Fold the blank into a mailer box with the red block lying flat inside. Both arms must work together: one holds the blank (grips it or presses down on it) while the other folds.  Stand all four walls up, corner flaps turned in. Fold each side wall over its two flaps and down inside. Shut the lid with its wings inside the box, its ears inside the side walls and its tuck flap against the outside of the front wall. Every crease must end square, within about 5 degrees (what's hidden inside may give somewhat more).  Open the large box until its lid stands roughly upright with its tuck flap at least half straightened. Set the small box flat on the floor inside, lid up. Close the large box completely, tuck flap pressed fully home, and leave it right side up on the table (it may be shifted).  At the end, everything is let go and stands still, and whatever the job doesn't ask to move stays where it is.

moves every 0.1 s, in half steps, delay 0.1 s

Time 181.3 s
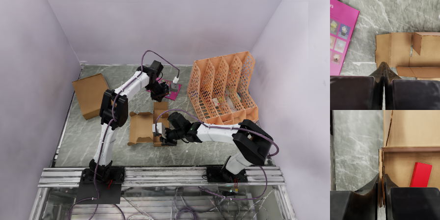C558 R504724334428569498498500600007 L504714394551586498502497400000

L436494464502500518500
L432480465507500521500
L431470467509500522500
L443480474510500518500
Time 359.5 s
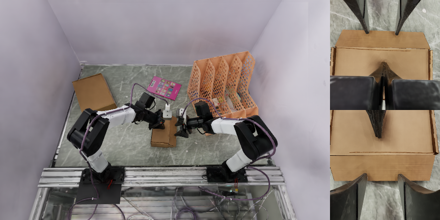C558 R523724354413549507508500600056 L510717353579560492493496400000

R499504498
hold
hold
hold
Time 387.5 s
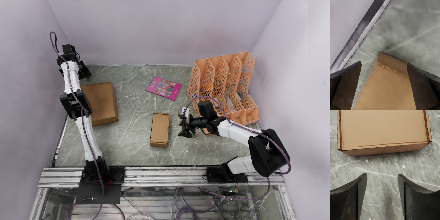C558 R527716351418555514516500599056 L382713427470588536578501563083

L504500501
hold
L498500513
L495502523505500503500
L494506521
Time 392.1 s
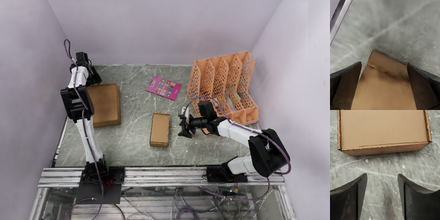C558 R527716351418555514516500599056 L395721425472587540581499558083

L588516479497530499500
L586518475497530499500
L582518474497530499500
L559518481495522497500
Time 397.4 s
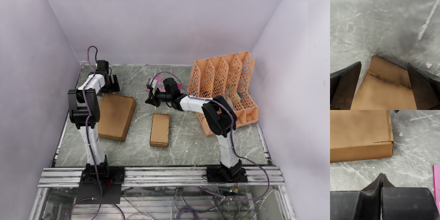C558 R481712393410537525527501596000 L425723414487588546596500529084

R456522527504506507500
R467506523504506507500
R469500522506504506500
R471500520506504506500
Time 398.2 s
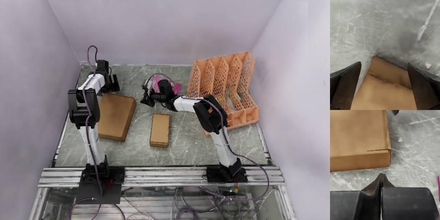C558 R473718398409534525528502596000 L425723415486588546596500529084

R475510514504504505500
R480506510503504503500
R484502509503506503500
R486498509505506503500
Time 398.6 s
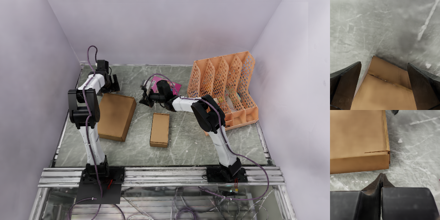C558 R471720399409534525528502596000 L425723415486588546596500529084

R486498509505504503500
R485498507505504503500
R489500506
R493502504
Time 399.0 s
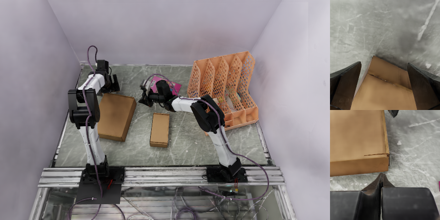C558 R471719399409533526528501596000 L425723415486588546596500529084

R497502503
R501500504
hold
hold
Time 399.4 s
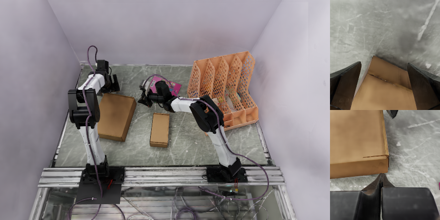C558 R470720399409532528530500596000 L425723415486588546596500529084

hold
R493504492499494503500 L502500499
R484510482499490504500
R474512479501490504500 L503500497
R467516475499492503500 L504500492
R467508477499492503500 L508500491
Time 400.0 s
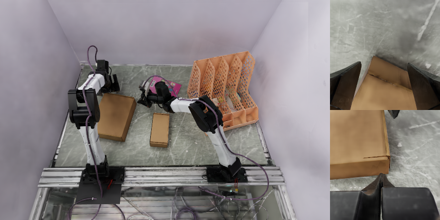C558 R468721399409531527528500596000 L425723415486588546596500528084

R472500486 L508500491
R484496497 L510500491
R490498501 L507500489
R491500499 L511500488
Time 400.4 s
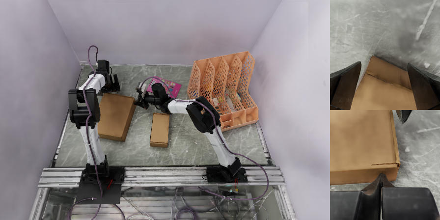C558 R464722397408530525526500597000 L426723415487588546596500528084

R491500499 L515500487
R491500497 L519502488
R490500495 L520502485
R487498493 L526502483
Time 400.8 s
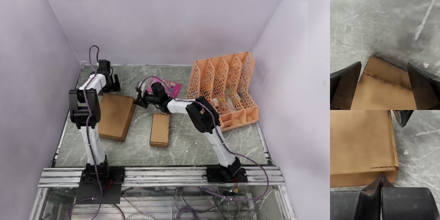C558 R463721398408529525526500597000 L426722415486587547596501528084

R486498494 L532502482
R487496493 L533504479
R485494492 L539504477498500492500
R484492490 L547506475497500490500
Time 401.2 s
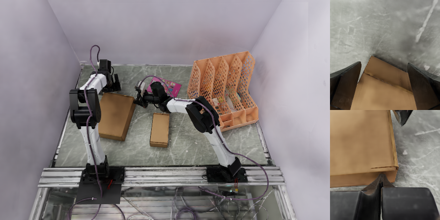C558 R463721398408530525527501596000 L426722416483586548596503529084

R484492490 L547508475495502491500
R484494490 L547510475494502489500
R484492490 L545512475494502487500
R484492488 L545514475494502487500
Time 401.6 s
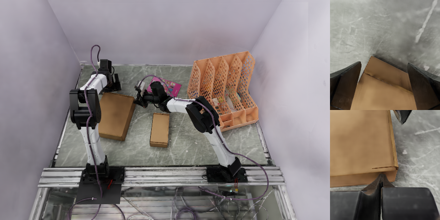C558 R463721399408531525527501596000 L426721416481585548595505529084

R484492488 L547514475494502487500
R484492490 L547514475494502487500
R484492488 L545514475492502488500
R484492488 L545514475492504488500
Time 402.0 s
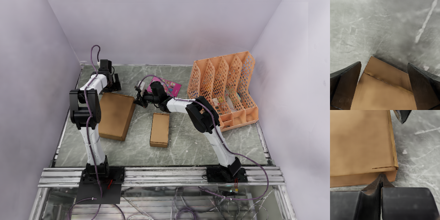C558 R463721399408531525527501596000 L426721416480585549595505530085

R484492488 L545516475491504486500
R484492488 L545516475491504486500
R484492488 L545522475491504486500
R484492488 L545528475491504486500
R484490488 L545534475491504486500
R484488488 L545538475491504486500
R484482488 L544540473491504486500
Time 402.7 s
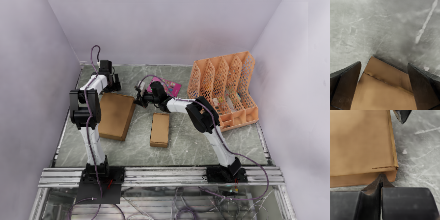C558 R463721399408531525527501596000 L426721416480584550595505530085

R484478488 L544542473489504487500
R484472488 L546540473489504487500
R484466488 L546538473489504485500
R484460488 L546538473489504485500
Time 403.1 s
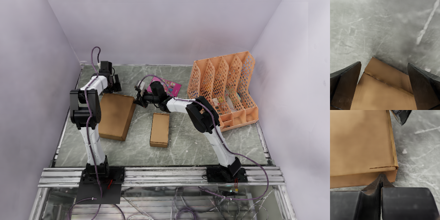C558 R463721399409532525527502596000 L426723416480584550595505531085

R484454488503496503500 L546538473489506485500
R484454488505496503500 L546538473489506485500
R484448488506496505500 L546538473489504485500
R484444488506496505500 L546538473487504485500
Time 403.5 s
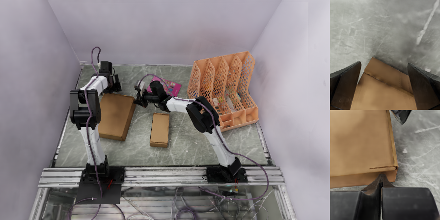C558 R463721399409533525528503596000 L426723416480584551595505531085

R484438488506496505500 L546538473487506485500
R484434488506496506500 L546538473487506485500
R484434488508496506500 L546538473487506485500
R484434488509496508500 L546538473487504485500
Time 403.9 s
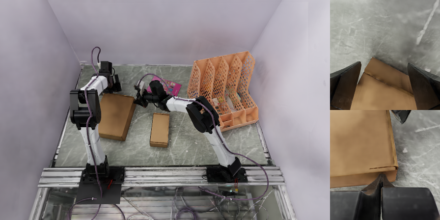C558 R463721399409534525528503596000 L426723416480584551595505531085

R484434488509496508500 L546538473487504485500
R484434488509496508500 L546538473487504485500
R484434488509496508500 L546538473487506485500
R484434488509496508500 L546538473487504485500
R484434488509496508500 L544538473487504485500
R482438489509494510500 L542538474487504485500
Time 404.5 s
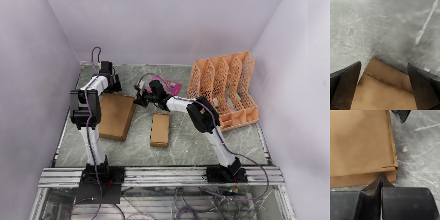C558 R463720398410535525528504596000 L426723416480584551595505531085

R481448491509494510500 L542538472487504485500
R481464491509494508500 L542538474487504485500
R479472492509494508500 L542538472487504485500
R479472492509494508500 L542538474487504485500
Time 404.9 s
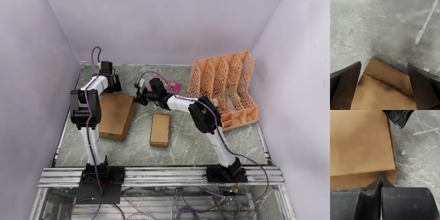C558 R464716398410535526529503596000 L426723416480584551595505531085

R479472492509494508500 L542538474487504485500
R479464492509494508500 L542538474487504485500
R479454492509494508500 L542538472487504485500
R479446492509494508500 L542538474487504485500
R479436492509494508500 L542538472487504485500
R477432493509492510500 L542538472487504485500
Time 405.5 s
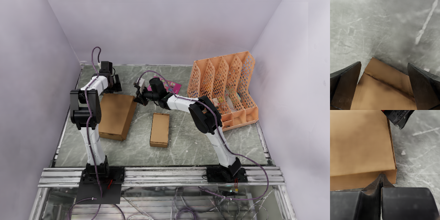C558 R463716398410535526529503596000 L426723416480584551595505531085

R477432493509492510500 L542538474487504485500
R474438491509492508500 L542538474487504485500
R474448489507492508500 L542538472487506485500
R475458489506494506500 L543538472487506485500
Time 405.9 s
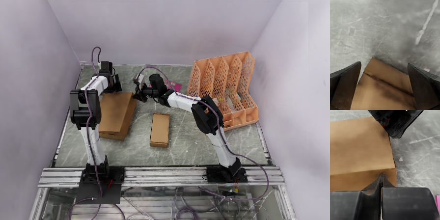C558 R463707399409533527529502596000 L426723416479584551595505531085

R477472486503494503500 L543538472487506485500
R477478486503494503500 L543538472487506485500
R479480488504494505500 L543538472487506485500
R479482488504494505500 L543538472485506486500
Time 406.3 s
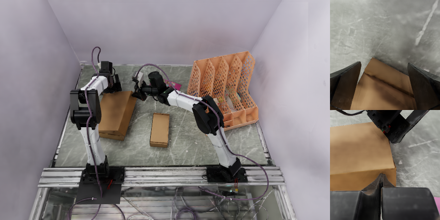C558 R462704399410533527529502596000 L426722416479583551595504531085

R479484488506494506500 L543538472485506486500
R479484488504494507500 L543538472485506486500
R479486488504494505500 L543538472485506486500
R479486488504494505500 L543538472485506486500
R479486488504494505500 L543538472485506486500
R479486488504492507500 L543538472485506486500
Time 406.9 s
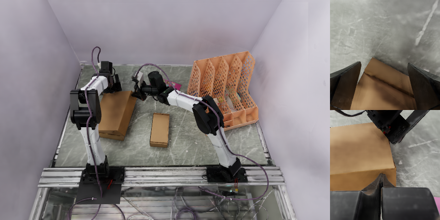C558 R462704399410534527529502596000 L426722416479583551595504531085

R479486488506492506500 L543538472485506486500
R482486489506492506500 L536534476485506486500
R484488490506492506500 L529528480485506486500
R486488490506492506500 L522522485485506486500
R489490491504492507500 L515516489485506486500
R493492492504494507500 L511512494487508485500
R496498493504494505500 L505512496488506487500
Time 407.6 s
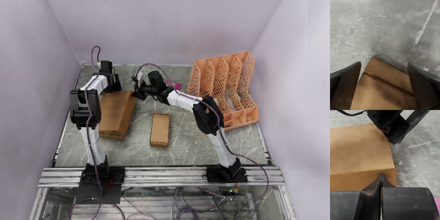C558 R462703399409533527529502596000 L426721416481584550595504531085

R498502492503494503500 L501516496488506489500
R502510493501494502500 L495518497489504493500
R506516494500494500500 L489520497490502495500
R509518495 L485518499490502495500
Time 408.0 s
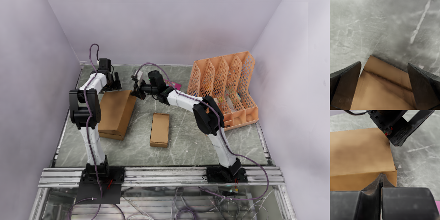C558 R461701399409531527528500596000 L427720417484585550596501529084

R509520495 L485518500491502497500
R511522496 L487520498491502497500
R514526498 L486524496491502499500
R516526497 L485526492489502499500
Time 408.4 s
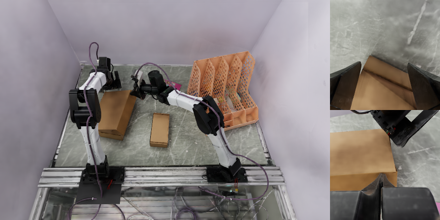C558 R460700399408529526527500596000 L428718418486585550596499528084

R516526497 L485526492489502499500
R516528497 L485526492489500499500
R516528497 L485526492492500501500
R516532499 L487520492492500502500
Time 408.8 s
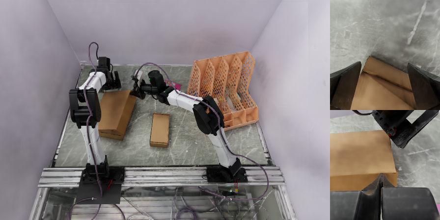C558 R460700399408529526527500596000 L427720418488586549596498528084

R516530499 L489510493
R513522502 L491502497
R509514503 L492498501
R506506506 L494496502
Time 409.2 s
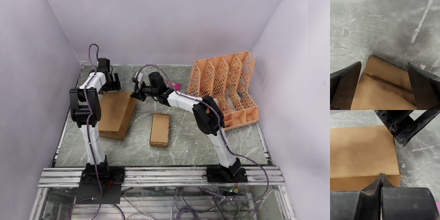C558 R461703397408530523525501597000 L427722417488588546596499527084

R506504506 L494496502
R506504506 L496496501
R504504505 L496496501
R503504503 L498498501
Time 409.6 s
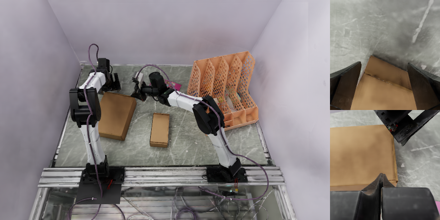C558 R461703398408530523525500597000 L427722417488588546596499527084

R501504502 L499498503
R500504500 L499498503
L499498503
R500504500
hold
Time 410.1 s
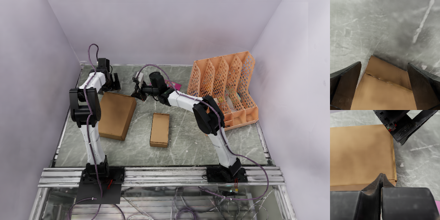C558 R462703398408530524525500597000 L426722417488588546596499527084

hold
hold
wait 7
R504506501485506500514 L500498500499498498500
R511510501471510503510 L499498498497496497500
